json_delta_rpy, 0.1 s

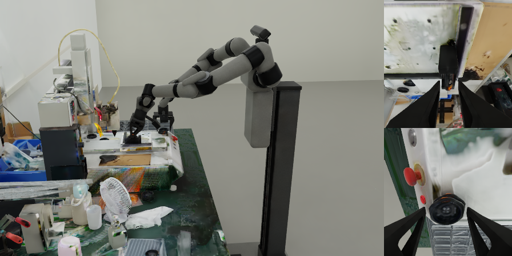R 429 -281 171, 0 0 -100, 100 0 0, 67. L 588 -41 236, 38 0 -93, 0 100 1, 30. Camera 496 1797 933, -10 -93 -34, -99 11 0

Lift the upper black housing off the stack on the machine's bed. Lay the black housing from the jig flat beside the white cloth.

{"right": {"grip": 0.76}, "left": {"position": {"x": 1.2, "y": -0.7, "z": 2.0}, "rotation": {"roll": -0.2, "pitch": -0.2, "yaw": 0.4}}}
